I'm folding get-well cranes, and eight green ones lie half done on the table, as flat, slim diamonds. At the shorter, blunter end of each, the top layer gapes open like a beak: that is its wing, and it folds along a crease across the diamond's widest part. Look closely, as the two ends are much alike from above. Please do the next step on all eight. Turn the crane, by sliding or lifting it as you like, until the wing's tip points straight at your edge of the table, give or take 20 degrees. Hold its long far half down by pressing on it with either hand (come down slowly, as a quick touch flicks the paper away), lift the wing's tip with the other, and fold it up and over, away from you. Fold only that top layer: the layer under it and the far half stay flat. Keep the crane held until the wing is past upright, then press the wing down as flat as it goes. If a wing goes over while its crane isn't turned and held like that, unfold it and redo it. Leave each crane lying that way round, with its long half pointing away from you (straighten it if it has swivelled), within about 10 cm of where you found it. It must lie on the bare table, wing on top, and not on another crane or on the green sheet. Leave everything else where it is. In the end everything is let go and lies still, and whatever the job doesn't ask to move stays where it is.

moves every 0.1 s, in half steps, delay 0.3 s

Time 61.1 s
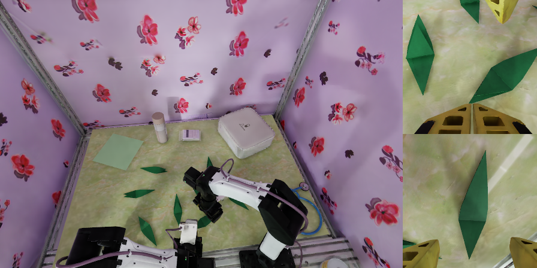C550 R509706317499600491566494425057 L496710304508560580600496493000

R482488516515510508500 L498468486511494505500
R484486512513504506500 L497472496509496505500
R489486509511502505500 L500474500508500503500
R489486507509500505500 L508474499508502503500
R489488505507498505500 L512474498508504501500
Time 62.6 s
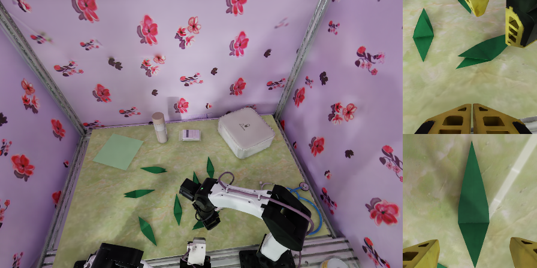C550 R507708315500600502554502416057 L500706292501556583600501498000

R502520502
R505542507
R507556505
R512564503
R505558505
R505554505
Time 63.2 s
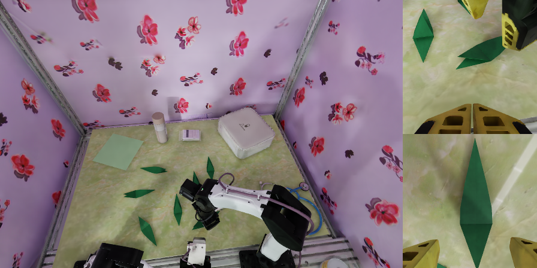C550 R507710315498600503554503416057 L500706292501556583600501498000

R505544505
R508538503
R510530501497498496500
R512526500497498496500
R514524500495498493500
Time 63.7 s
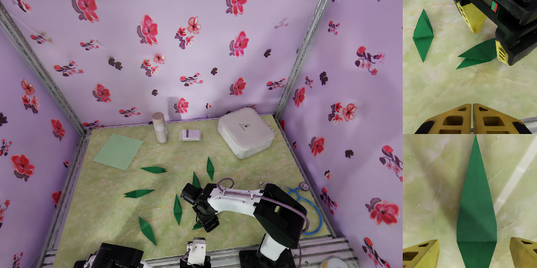C550 R506717316496600504554505416057 L500706292502556583600501498000

R516524498495498493500
R516522498495498493500
R516522498495498493500
R514520498495498493500
R508512499
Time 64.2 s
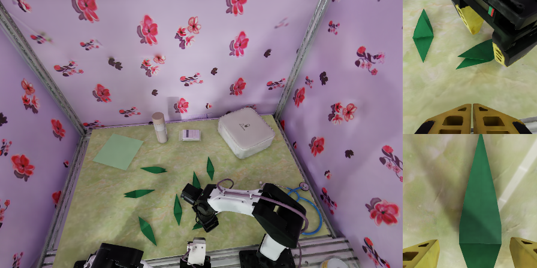C550 R506718316496600504554506416057 L500706292502556583600501498000

R504506499
R504506499
R504506499498500498495
R504506499498500498495
R504504499498500498494
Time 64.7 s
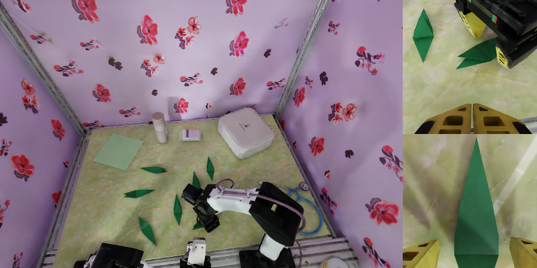C550 R507720316498600503555503416057 L500706292502556583600501498000

R504504500498500498494
R502504500498500498494
R502504500500500498494
R502504502500502498494
R500504502500502500494
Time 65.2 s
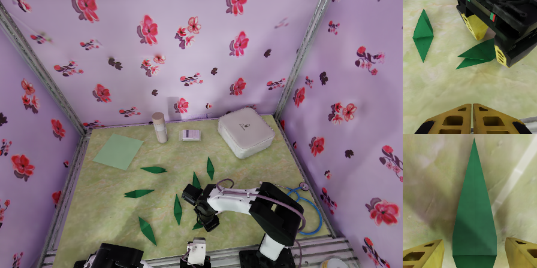C550 R508720316498600502555503417048 L500706292502556583600501498000

R500500500500500500494
R500500500500500500494
R500500500500500500494
R498500502500500500494
R498500502500500500495
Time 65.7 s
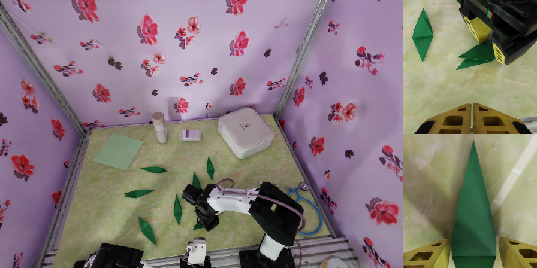C550 R508720315499600501555502417038 L500706292502556583600501498000

R498500502500500500495
R498500502500500500507
hold
R498482502
R498466502
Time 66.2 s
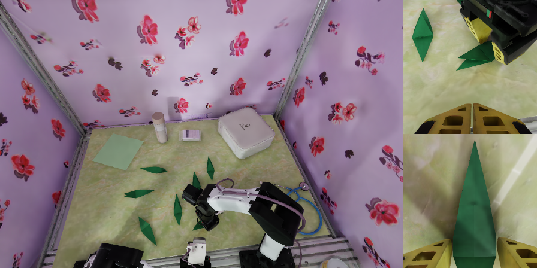C550 R508720315499600501555501417036 L500706292502556583600501498000

R496466501502488500500
R492468503502474500500
R486472502502438500500
R475472503504406500500
R469476504504380500500
